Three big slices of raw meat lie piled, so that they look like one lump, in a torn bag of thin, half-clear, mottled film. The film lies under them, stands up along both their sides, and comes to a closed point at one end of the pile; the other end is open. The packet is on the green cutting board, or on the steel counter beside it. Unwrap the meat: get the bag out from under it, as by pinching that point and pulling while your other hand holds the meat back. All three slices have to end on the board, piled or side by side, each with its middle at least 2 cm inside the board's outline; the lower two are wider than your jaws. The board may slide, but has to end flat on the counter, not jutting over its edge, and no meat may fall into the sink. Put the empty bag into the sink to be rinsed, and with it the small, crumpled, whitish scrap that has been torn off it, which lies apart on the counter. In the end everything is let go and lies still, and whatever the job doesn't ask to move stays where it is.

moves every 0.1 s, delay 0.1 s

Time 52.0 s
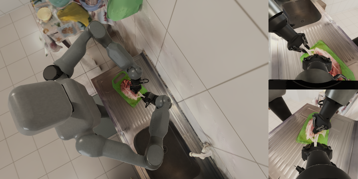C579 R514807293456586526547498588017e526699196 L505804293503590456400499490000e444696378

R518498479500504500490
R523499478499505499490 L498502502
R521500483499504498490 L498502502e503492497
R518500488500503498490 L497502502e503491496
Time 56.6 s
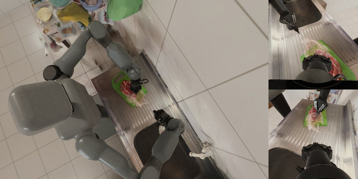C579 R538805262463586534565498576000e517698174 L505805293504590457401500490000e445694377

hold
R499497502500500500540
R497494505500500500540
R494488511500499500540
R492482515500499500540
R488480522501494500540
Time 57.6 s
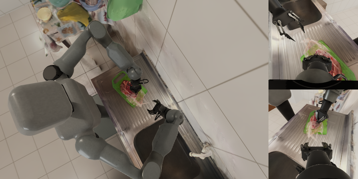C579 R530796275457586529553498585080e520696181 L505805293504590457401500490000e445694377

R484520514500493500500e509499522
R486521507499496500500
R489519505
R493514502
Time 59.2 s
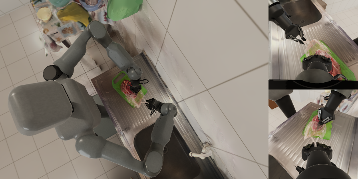C579 R522806281455585525545498589012e523697189 L505804292504590457400500490000e445694377

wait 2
R504500496500501500490
R506499493
R513499485500504500490
R519498479500506500490
R526497470500508499490
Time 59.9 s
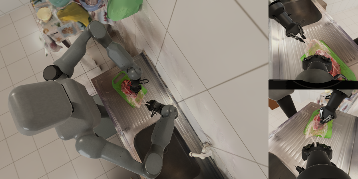C579 R523806276454585526547498589012e522697186 L505804292505590457401500490000e445693377

R529496466500509499490
R529495461500509499490
R529493459501510499490
R527488456500510499490
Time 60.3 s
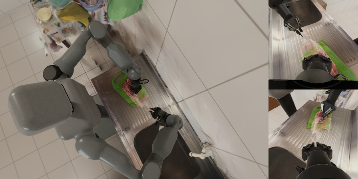C579 R533805263458586530556498583007e518697176 L505804292505590457401500490000e445693377

R521486453500509501500
R517483460501508500500
R500500500500500500500
R500500500500500500500
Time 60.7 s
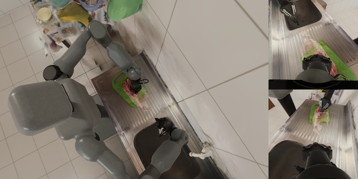C579 R542801247462586534564498576000e511696165 L505804292505590457401500490000e445693377

R498498497
R502497493
hold
R498499501
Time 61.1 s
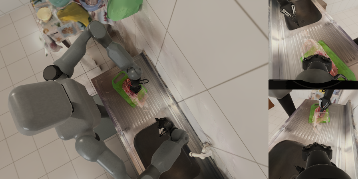C579 R542801247462586534565498576000e511696165 L505804292505590457401500490000e445693377

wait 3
R498499503500497499540 L500497502
R496498505499494498540 L500493503
R493496510498488496535 L501484507
R491493515498483494515 L502476511500499500500
R488490521498477491500 L497473514500493499500
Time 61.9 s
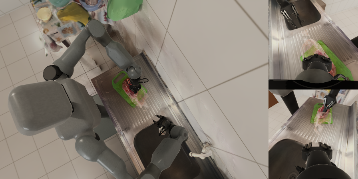C579 R539800249462588528555497584040e513695168 L504801294503590457400499490000e442691378

R486489523497474490500 L492475515500489498500
R483490524497474491500e514477529 L479483515499483499500e463485520
R484491524497474491500e513475532 L472488515499477499500e457488522
R485498518497479492500 L463495518500475499500
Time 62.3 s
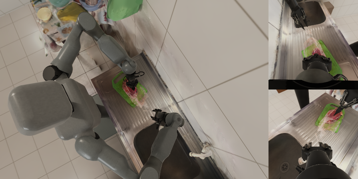C579 R534797256467594512522496597042e517690176 L499793302513590459405499469000e430686385

R484505516498483494500 L461498516500474499500
R483515508498490497500 L466504510499477500500e460505515
R483521504499495499500 L473508506499482500500e475499507
R486522500e503500508 L485515505500489499500
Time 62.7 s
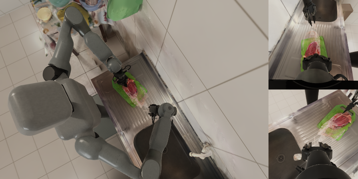C579 R529799262473596503502497600042e520686184 L486794309527590466423499437000e413688393

R488520499e503500507 L493520502500494499500
R494513499 L498519500e513496496
R496508500 L501516500e518488493
R498505500500500499460 L504510503
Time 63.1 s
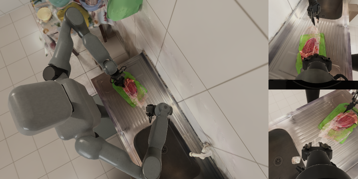C579 R525806262472596502501498600042e521687186 L481802309529590468428499431000e412689393

R499503499500500500460 L505505504
R500501500500500500470 L505501503e508489495
R501501500500501500490 L505501503e508489496
L505500503
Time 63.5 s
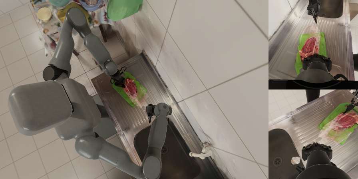C579 R524806262473596502501498600002e521687186 L482804309529590468428499431000e416686392

L505500503
L505499503
L505499503
L504500503
L503500503
L502500502
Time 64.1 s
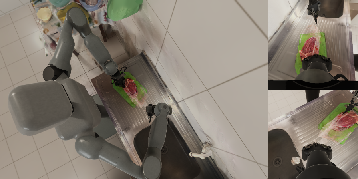C579 R524806262473596503501498600002e521687186 L482804309530590468428499431000e417685391

L502500501
hold
hold
hold
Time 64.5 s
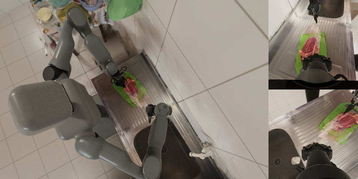C579 R524807262473596503502498600002e521687186 L483804309530590469428500431000e417685391

hold
L500501500
L500502500
R501500496 L500503500e510488494
R502500492500501500499 L500504500e513484492
R505499482500503500499 L499502501
R508498474499505500499 L497502501
R512498465499506500499 L496502501
